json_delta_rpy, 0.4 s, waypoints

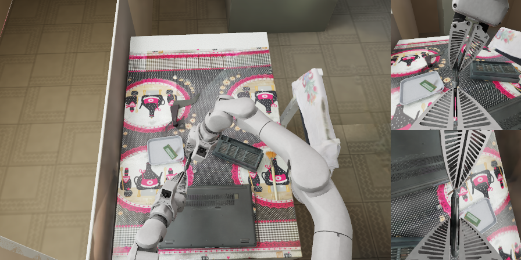R 588 32 127, 5 31 -95, 31 90 31, 15. L 507 64 117, 82 -29 -50, -33 -94 0, 3. Camera 36 6 1309, 49 1 -87, -2 -100 -2

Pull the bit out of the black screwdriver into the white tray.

{"right": {"position": {"x": -0.2, "y": -0.1, "z": -0.1}, "grip": 0.06}, "left": {"position": {"x": -7.1, "y": 2.0, "z": -0.3}, "grip": 0.00}}
